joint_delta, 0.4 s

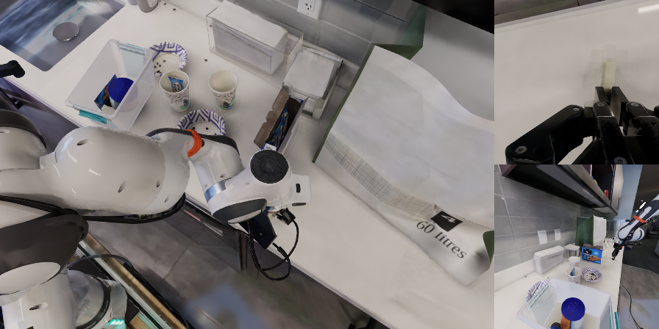R joints -26 7 3 -142 7 156 -24, 470 -201 41, 14 -1 -99, 10 100 0, 12. Camera 167 -360 974, 35 29 -89, 65 -76 0

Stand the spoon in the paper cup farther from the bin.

R535260523432459280479488
